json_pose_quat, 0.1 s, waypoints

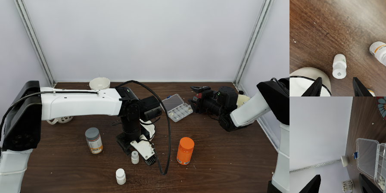R 470 -222 122, 83 54 -15, -20 3 -98, 63. L 200 34 74, 3 -5 -100, -62 78 -5, 50. Camera -193 -8 648, 78 1 -63, 1 -100 0
{"right": {"position": [0.470, -0.222, 0.122], "rotation": [0.592, -0.640, 0.408, -0.271], "gripper": 0.063}, "left": {"position": [0.200, 0.034, 0.074], "rotation": [0.005, -0.330, 0.944, -0.026], "gripper": 0.050}}

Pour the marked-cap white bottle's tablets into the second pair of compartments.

{"right": {"position": [0.470, -0.222, 0.123], "rotation": [0.590, -0.640, 0.411, -0.272]}, "left": {"position": [0.197, 0.035, 0.055], "rotation": [-0.001, -0.332, 0.943, -0.001]}}
